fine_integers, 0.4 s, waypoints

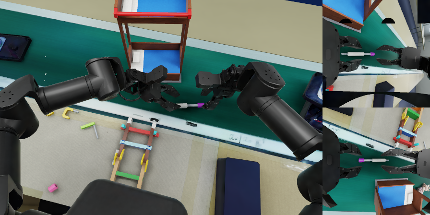R 542 -125 65, 0 27 -96, 96 27 7, 47. L 511 -12 60, 19 -68 -71, -96 -27 0, 46. Camera 126 -43 881, 38 10 -92, 25 -97 0
54152,-12496,6453,-17792,-23665,-3213,4734,51121,-1153,6037,20281,-15297,8367,4618

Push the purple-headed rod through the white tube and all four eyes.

54205,-12374,5129,-17800,-23648,-3012,4810,51236,-1432,5030,20261,-15255,8379,4705
